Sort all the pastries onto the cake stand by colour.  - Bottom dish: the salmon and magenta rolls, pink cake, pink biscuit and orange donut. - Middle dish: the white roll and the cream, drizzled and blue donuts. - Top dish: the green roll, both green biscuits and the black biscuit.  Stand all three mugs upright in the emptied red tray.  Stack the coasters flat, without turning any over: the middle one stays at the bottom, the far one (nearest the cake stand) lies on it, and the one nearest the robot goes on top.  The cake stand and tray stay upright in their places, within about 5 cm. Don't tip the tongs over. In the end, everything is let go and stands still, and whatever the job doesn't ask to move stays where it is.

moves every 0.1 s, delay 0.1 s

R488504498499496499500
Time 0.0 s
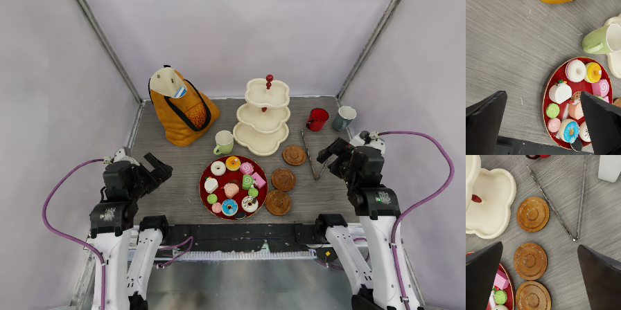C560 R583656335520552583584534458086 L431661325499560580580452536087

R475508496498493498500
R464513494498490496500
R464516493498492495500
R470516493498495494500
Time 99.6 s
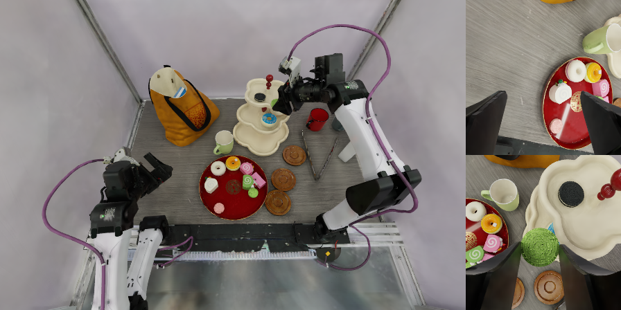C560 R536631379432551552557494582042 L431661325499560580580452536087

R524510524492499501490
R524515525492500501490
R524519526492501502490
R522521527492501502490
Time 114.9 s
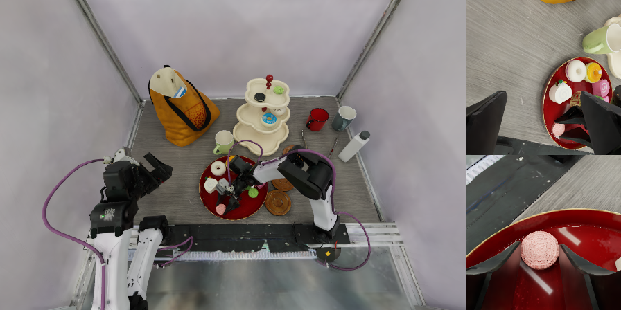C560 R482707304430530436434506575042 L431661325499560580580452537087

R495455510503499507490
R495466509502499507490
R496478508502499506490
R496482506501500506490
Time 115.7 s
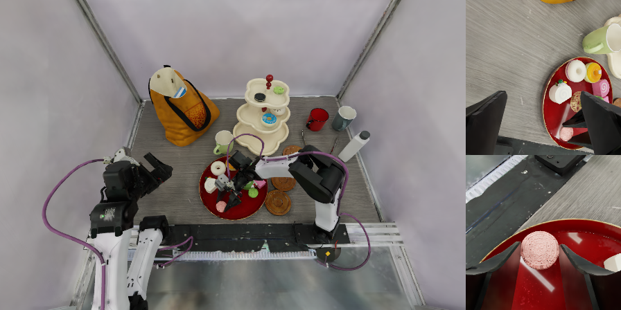C560 R482699305430531436434506575042 L431661325499560580580452537087

R494486503501499506490
R497492499500498504490
R500498497
R501501497
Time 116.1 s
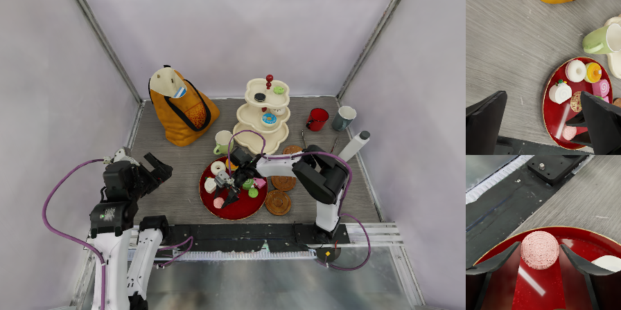C560 R480695307428528436434500575042 L431661325499560580580452537087

R501502498
R501503499
R501503499
R501503499
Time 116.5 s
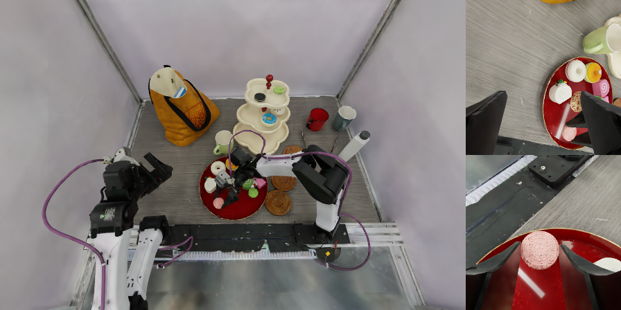C560 R480694306428527436433499574042 L431661325499560580580452537087

R501503499
R501503499
R501503499
R501503500
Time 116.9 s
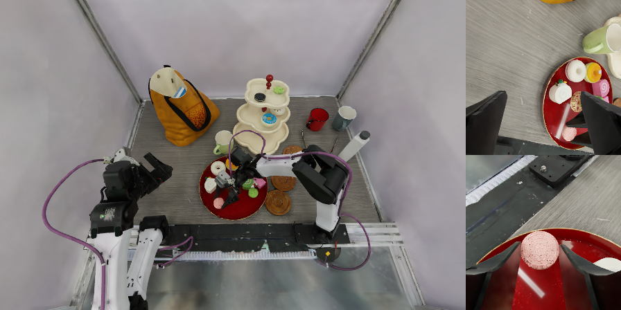C560 R480694306429528436433499574042 L431661325499560580580452537087

R500503500
R500502500
R500502500
R500502500
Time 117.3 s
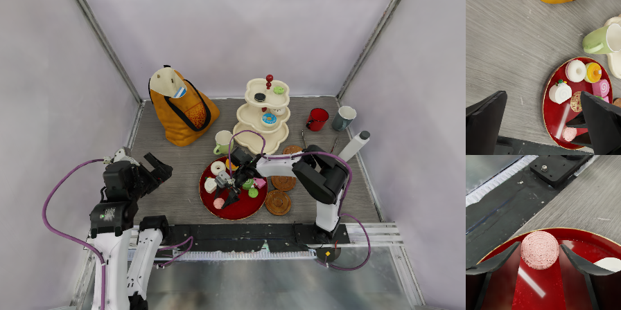C560 R481695306429528436433500574042 L431661325499560580580452537087

R509500509500505499490
R518499518501510498490
R528497527501515497490
R535494531502518497490
R535491533503518497490
R534493533504518497490
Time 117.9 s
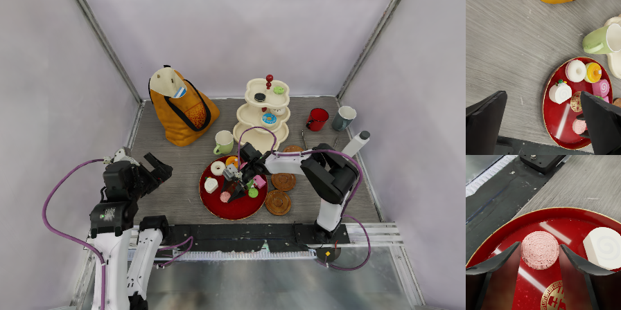C560 R488693314422528445443501582042 L431661325499560580580452537087

R535497532503518495490
R538501529501518494490
R539501528500518494490
R539502527500518494490
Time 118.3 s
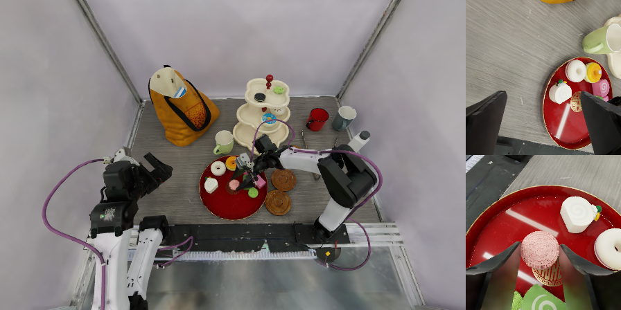C560 R497690325413530460458498591042 L431661325499560580580452537087

R539503526499517493490
R539504526499516493490
R539505525499516494490
R539505526499515494490
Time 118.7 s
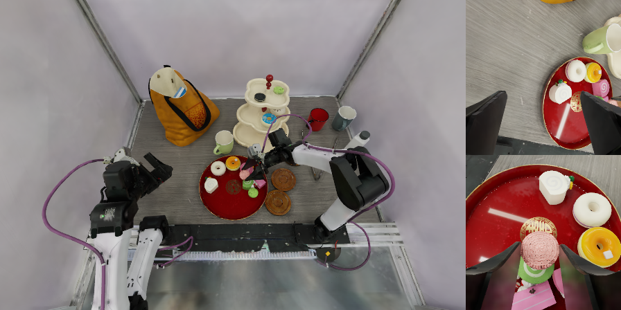C560 R508689335409533475474499596042 L431661325499560580580452537087

R539504526501514495490
R538504527501514495490
R537502529501513495490
R536501531502513496490
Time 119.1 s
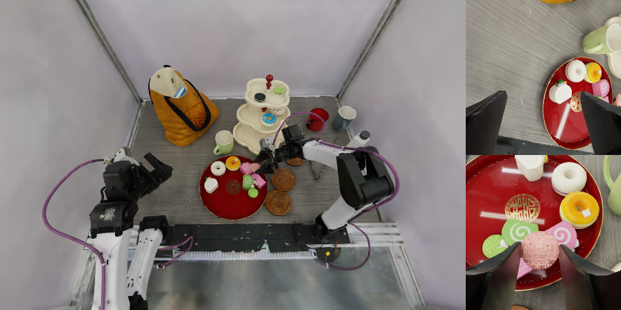C560 R519690344407535489489502599042 L431661325499560580580452537087

R536501532502512496490
R536505531501512496490
R536508530499511495490
R536509530499511495490
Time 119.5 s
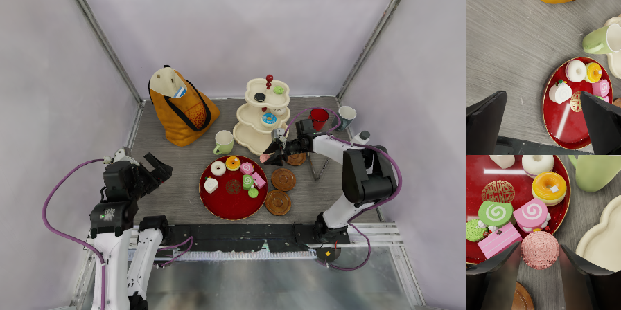C560 R530688354407536502502499600042 L431661325499560580580452537087

R536510530499510496490
R537510529499510496490
R536511529499510496490
R536511529499509496490
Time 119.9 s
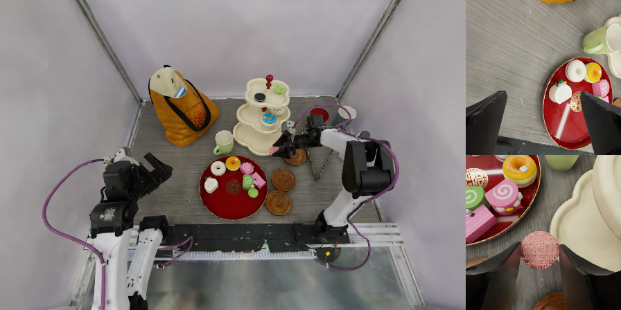C560 R540689365408537512513499599042 L431661325499560580580452537087

R536511529499509497490
R536511529498509497490
R536512528498509497490
R536511528498509497490
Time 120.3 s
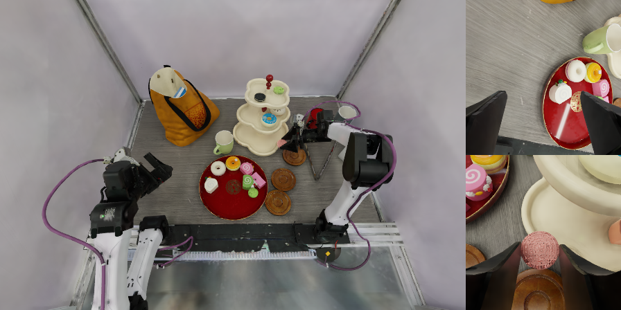C560 R551691375410538521522499597042 L431661325499560580580452537087

R536510528498509497490
R536511529498510497490
R534512530497510497490
R533513531497510497490
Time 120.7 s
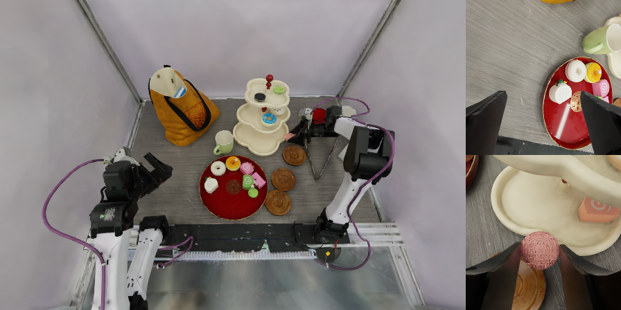C560 R561692384412538529531498595042 L431661325499560580580452537087

R525513532497510497490
R517514531497509498490
R502514525497507498490
R490513521498505498490
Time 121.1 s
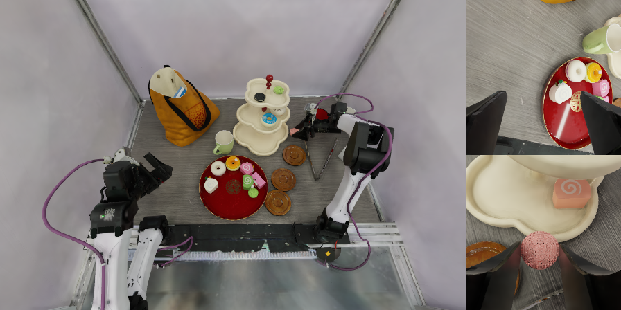C560 R568695393415539535538499593042 L431661325499560580580452537087

R483512518498504498490
R476511516499503498490
R477515514498503498490
R481517513498504498490
